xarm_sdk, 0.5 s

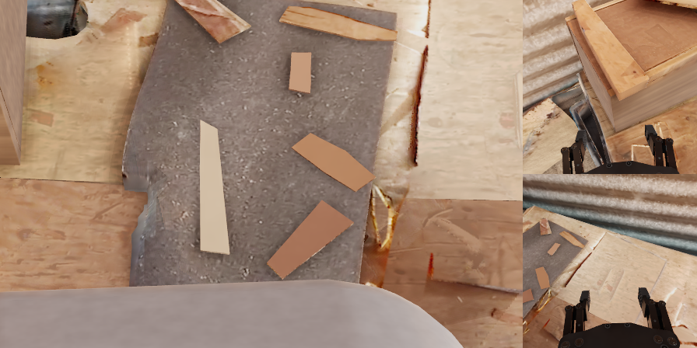R 470 -275 155, 75 35 -57, 40 -92 -4, 59. L 470 433 185, 75 -32 -58, -38 -93 1, 72. Camera -11 -6 842, 51 -2 -86, -3 -100 0
right.set_servo_cartesian([470.3, -274.9, 155.5, -176.0, -55.4, 20.2])
right.set_gripper_position(698)
left.set_servo_cartesian([469.9, 433.2, 184.8, 178.7, -54.4, -21.2])
left.set_gripper_position(850)

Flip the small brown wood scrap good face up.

right.set_servo_cartesian([474.0, -213.3, 112.2, -174.1, -56.7, 25.6])
right.set_gripper_position(556)
